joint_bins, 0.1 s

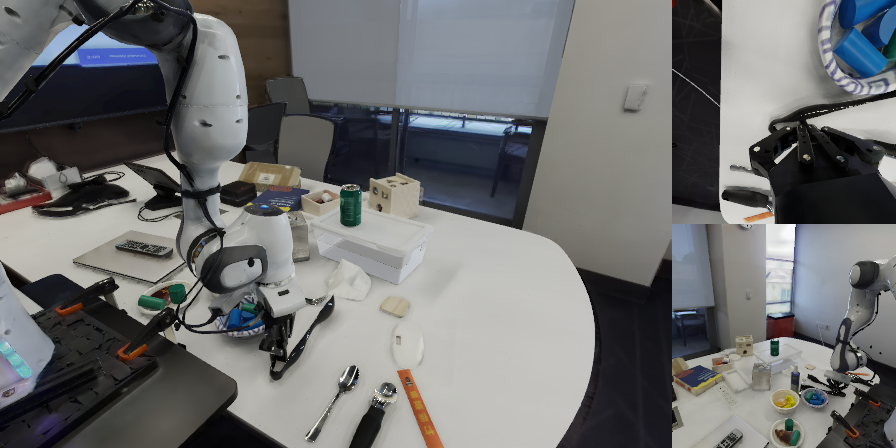R joints -32 47 -2 -137 -12 184 53, 364 -229 16, -1 -1 -100, 97 25 -1, 0. Camera -72 -651 614, 76 48 -43, 53 -85 -2

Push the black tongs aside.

126 128 128 127 127 129 127 0
